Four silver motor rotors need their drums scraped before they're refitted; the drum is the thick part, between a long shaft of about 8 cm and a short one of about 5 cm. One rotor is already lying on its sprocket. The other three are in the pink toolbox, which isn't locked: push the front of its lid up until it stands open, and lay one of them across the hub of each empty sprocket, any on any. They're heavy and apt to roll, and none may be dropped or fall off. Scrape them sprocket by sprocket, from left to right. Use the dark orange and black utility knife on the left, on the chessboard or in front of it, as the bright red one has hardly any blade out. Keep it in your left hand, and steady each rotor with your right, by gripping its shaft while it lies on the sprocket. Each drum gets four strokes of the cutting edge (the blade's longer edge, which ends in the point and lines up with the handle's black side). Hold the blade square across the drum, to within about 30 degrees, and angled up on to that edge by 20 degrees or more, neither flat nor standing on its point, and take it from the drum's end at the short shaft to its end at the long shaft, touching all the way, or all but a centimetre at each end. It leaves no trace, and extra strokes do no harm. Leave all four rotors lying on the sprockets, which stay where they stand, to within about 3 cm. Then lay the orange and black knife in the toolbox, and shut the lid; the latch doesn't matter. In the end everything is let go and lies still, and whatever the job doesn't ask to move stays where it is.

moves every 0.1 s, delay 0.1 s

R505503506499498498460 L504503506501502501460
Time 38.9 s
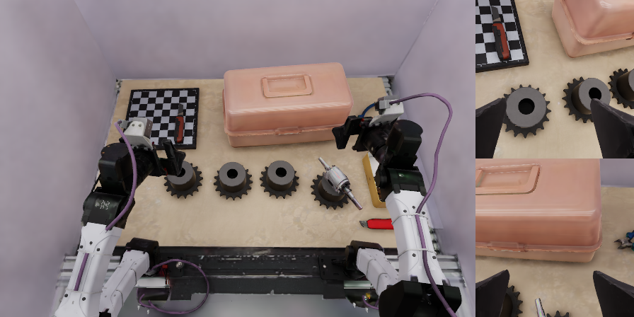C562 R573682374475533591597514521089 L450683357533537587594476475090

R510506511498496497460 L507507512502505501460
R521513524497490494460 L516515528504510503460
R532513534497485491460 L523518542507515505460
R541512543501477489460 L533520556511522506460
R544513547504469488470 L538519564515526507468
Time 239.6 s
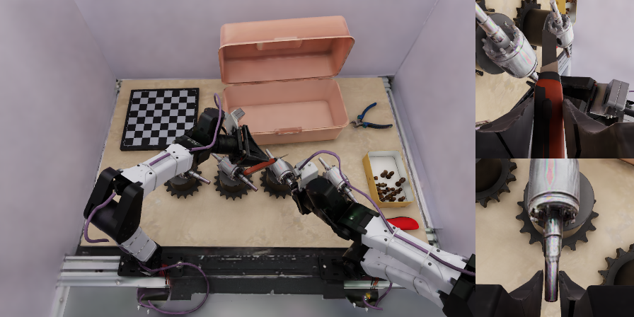C562 R538724339462564567586498552016 L516701358589542514543410499031

L501505502500504497490
L501499498501504497490
L501496497501504497490
L501495497501503497490
L500496497501503497490
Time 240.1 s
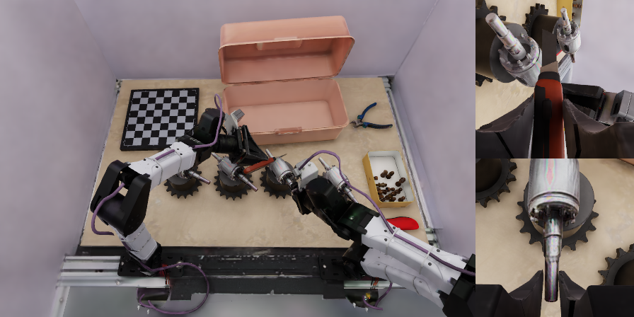C562 R538724339462564567586498552016 L516705361589543513543410500031

L500496497501503498490
L500498497501503498490
L500499498
hold
hold
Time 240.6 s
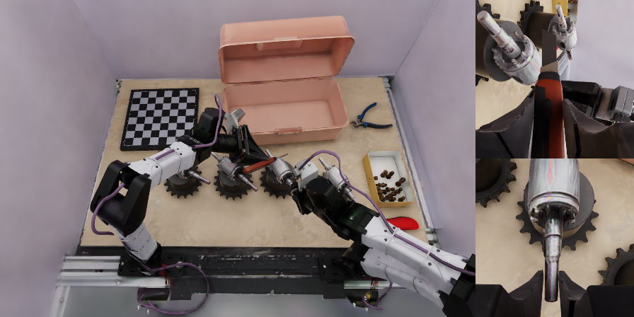C562 R538724339462564567586498552016 L517704360591540511541409499031

hold
hold
hold
L499502501
L498503502499499501490
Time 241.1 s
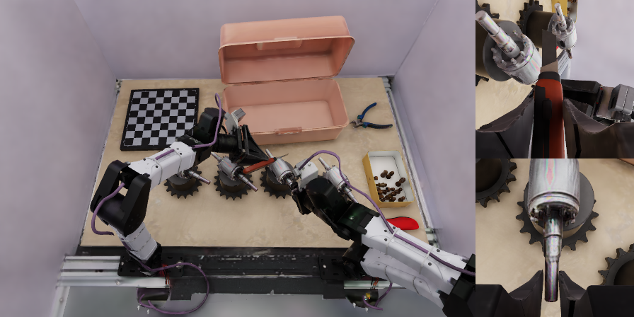C562 R538724339462564567586498552016 L516704360591540511540409498031

L498506502
L499509502497499502490
L500511501497499502490
L500513501496499502490
L505509495497501502490
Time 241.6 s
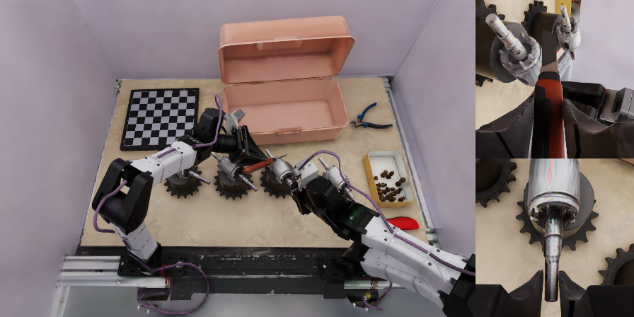C562 R538724339462564567586498552016 L516706361591541511541409499031

L509508489497503502490
L514508481497505502490
L517509475497507503490
L521509467497509503490
L522509464496509503490
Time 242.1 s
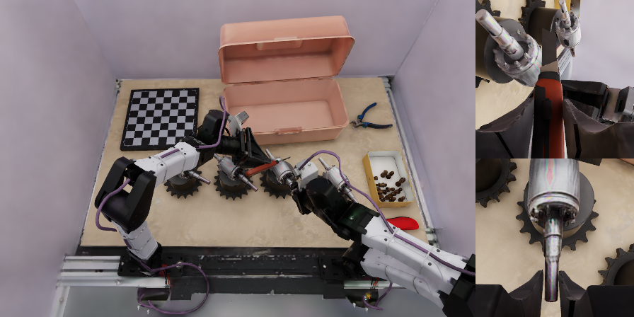C562 R538724339462564567586498552016 L519707358591540507540409497031

L521509463496509504490
L519510464496509504490
L512502474498506503490
L505494484500503501490
L495480496502498500490
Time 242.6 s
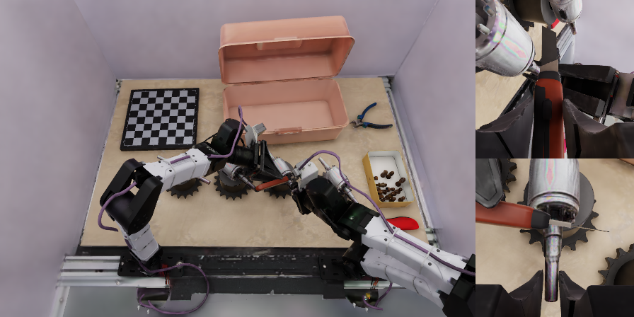C562 R538724339462564567586498552016 L527708346591541495540409493031

L488469502505494499490
L479464508505490501490
L473465515505486502490
L472482524502485503490
L475500530499486504490
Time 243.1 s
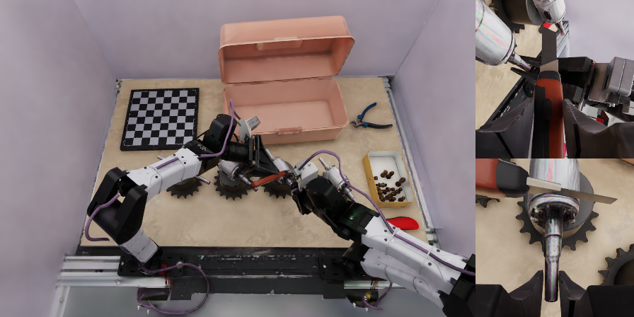C562 R538724339462564567586498552016 L522698348592539503539408491031

L482515530496490503490
L488522527495493502490
L495524519495496502490
L500519512497499500490
L502507504
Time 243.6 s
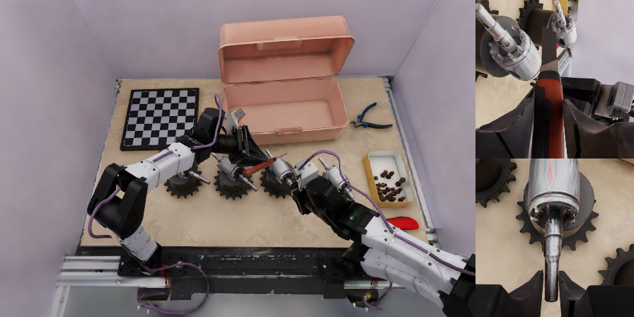C562 R538724339462564567586498552016 L516703359590542512542409498031

L502499501
L501497499
L500498499
hold
hold
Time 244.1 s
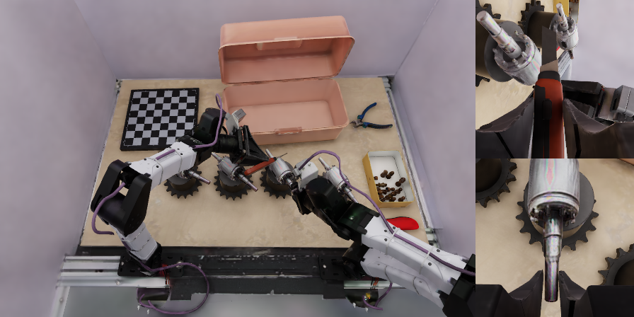C562 R538724339462564567586498552016 L517704360591540511541409498031

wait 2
L500504499498500501490
L500509500497500502490
L500512500496500502490
L500515500495500503490
L504513495496501502490
L508509489497503502490
L513508481497505502490
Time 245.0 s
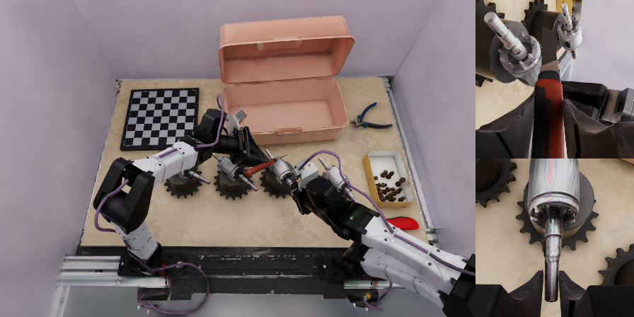C562 R538724339462564567586498552016 L517707360591541510542409499031

L517509476497507502490
L521509469497509502490
L522510466497510502490
L521510465496510503490
L520510464496510503490
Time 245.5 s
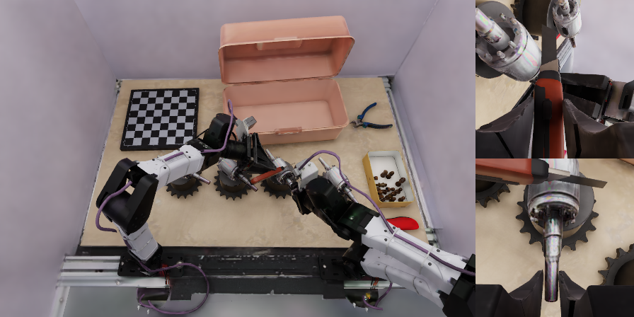C562 R538724339462564567586498552016 L523707352591541502541409495031

L513503473498507502490
L506495482500504501490
L496482494502499500490
L488471500504495499490
L480467507505491501490
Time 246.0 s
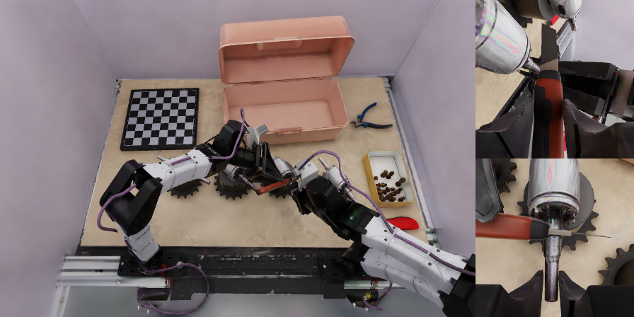C562 R538724339462564567586498552016 L527706344591541495540409492031

L473469514504487503490
L473487524501486504490
L475505531498486505490
L483519532496490504490
L489525529496493503490
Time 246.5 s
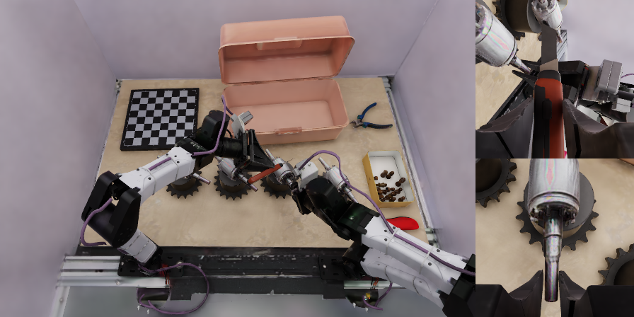C562 R538724339462564567586498552016 L519696352592538508539408492031

L496527521495496502490
L500521514497499501490
L501509506
L502502502
hold
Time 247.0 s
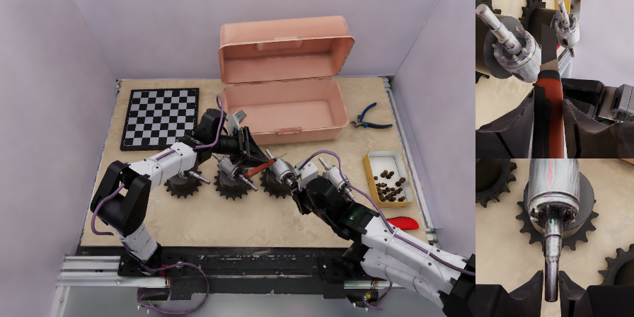C562 R538724339462564567586498552016 L517705359590542510542409499031

hold
hold
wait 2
L501505501499500500490
L501509502498500501490
L500512502497500502490
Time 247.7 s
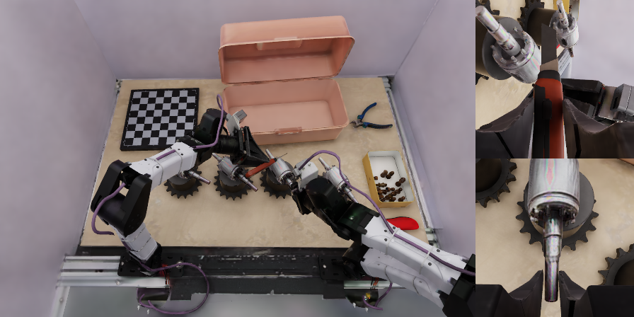C562 R538724339462564567586498552016 L517705359591541510541409498031

L500513502496499502490
L504509496497501501490
L508508490498502502490
L512508482497505502490
L516509476497506503490
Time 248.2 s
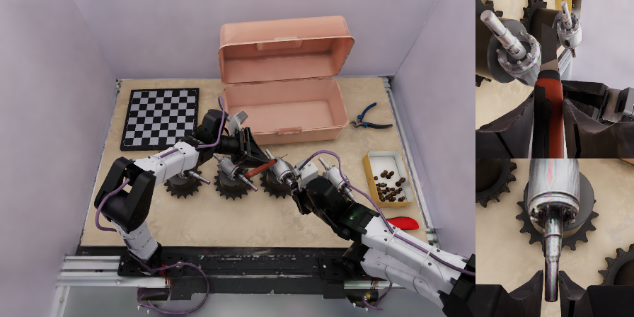C562 R538724339462564567586498552016 L518707359591541508541409499031

L520509469497508503490
L521510465497509503490
L520510464497509504490
L518510465497509504490
L511502475498506503490
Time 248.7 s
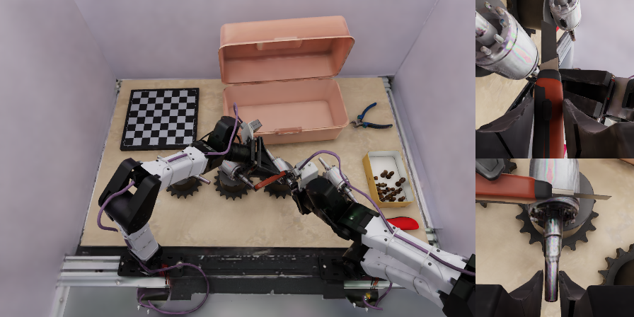C562 R538724339462564567586498552016 L525707349591540498540409494031

L504494485500503501490
L495482499503498499490
L489471508505495496490
L485463513507494495490
L482460517508492494490
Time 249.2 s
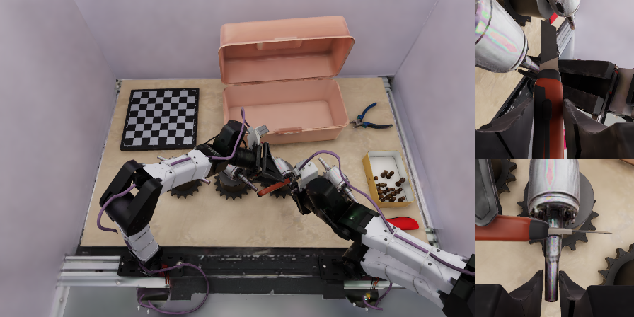C562 R538724339462564567586498552016 L527705345592540495539408492031

L486471511506494496490
L492483504503497498490
L496491499
L498495498
L498495498
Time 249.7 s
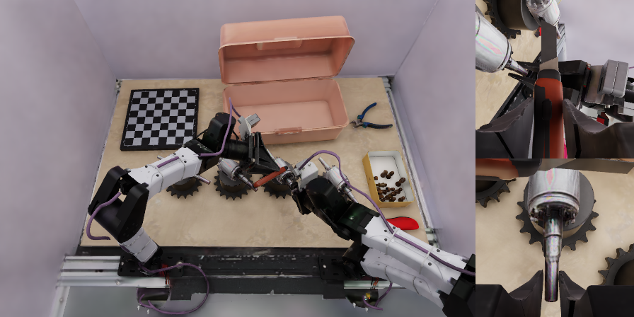C562 R538724339462564567586498552016 L524698349593536501535407488031

L498495498
L498495498
L498495498
L498496499
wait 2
L500503501
